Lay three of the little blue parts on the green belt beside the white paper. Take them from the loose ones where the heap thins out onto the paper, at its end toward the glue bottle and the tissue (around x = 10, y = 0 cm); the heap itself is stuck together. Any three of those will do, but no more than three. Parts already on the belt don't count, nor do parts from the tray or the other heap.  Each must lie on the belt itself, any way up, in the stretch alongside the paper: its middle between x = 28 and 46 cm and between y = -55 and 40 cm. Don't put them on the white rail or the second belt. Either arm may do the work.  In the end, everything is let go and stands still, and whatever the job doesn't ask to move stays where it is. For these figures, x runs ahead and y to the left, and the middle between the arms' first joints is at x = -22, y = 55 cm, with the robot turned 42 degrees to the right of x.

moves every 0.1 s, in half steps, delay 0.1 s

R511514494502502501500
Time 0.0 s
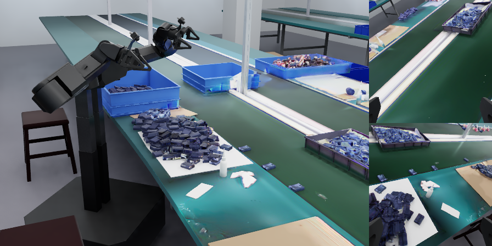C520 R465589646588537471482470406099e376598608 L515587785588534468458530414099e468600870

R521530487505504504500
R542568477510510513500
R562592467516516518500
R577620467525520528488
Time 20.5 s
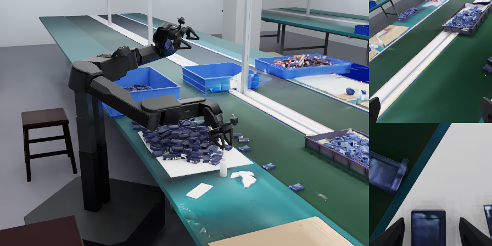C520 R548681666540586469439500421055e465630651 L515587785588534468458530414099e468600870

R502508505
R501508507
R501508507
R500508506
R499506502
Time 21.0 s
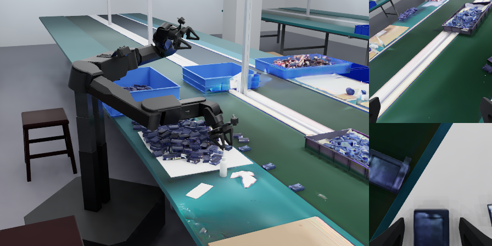C520 R548682668540586470439500421055e466631652 L515587785588534468458530414099e468600870

R501502498
hold
hold
hold
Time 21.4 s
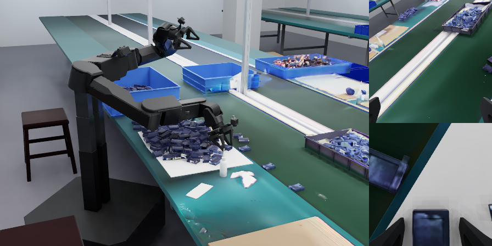C520 R548683667540587469439500421055e466631652 L515587785588534468458530414099e468600870

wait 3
R500498500500500500460
R500498500500500500460
R500498500500500500469
R500498500500500500481
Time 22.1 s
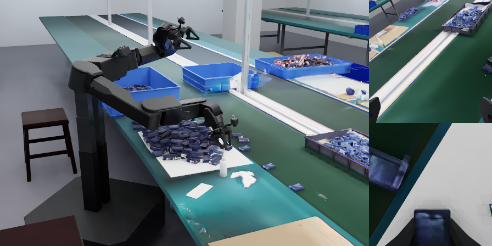C520 R548683667540587469439500421031e466631652 L515587785588534468458530414099e468600870

R500498500500500500481
R500498500500500500481
R500478500
R500456500
R508436512499494497490
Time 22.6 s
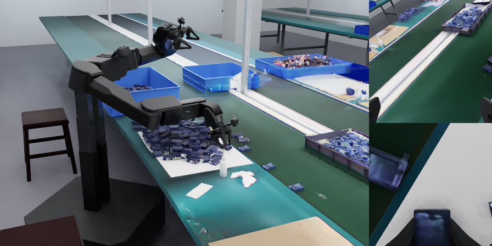C520 R548681667538588470438500422031e466629652 L515587785588534468458530414099e468600870

R510428528497486497490
R513450566499470497490
R517468594498456499490
R517488620500446500490
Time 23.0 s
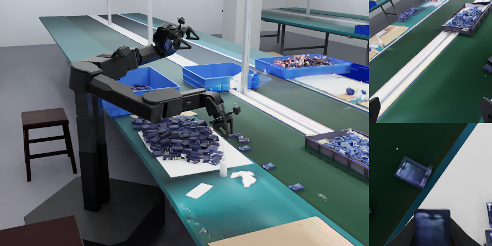C520 R551670676544587476452500412031e468623653 L515587785588534468458530414099e468600870

R518494627500440500490
R516502622500440500490
R516510611498442499490
R519520610498448499490
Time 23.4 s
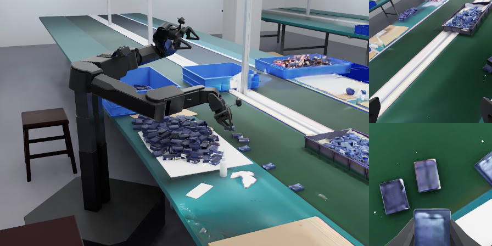C520 R555670702551586498495501400031e471622659 L515587785588534468458530414099e468600870

R519534604499456502490
R516544581498474504490
R512552555498490504490
R503556529
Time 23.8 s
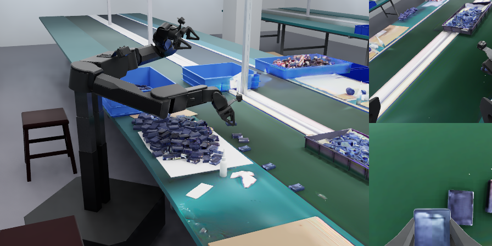C520 R559675721551585510518500402031e475624668 L515587785588534468458530414099e468600870

R501554513
R499544502
R499536497
R497528497
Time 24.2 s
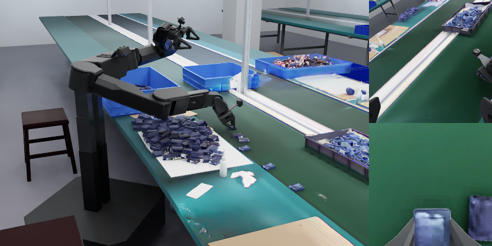C520 R560681723550586510517501402031e476627673 L515587785588534468458530414099e468600870

R497526497
R496518498
R496516500
R496512498
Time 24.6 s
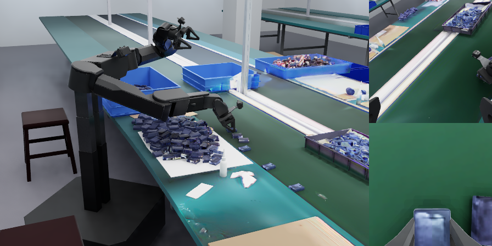C520 R560683723550586509517501401031e475628673 L515587785588534468458530414099e468600870

R496512498
R494512498
R494512498
R496510498
R498506499
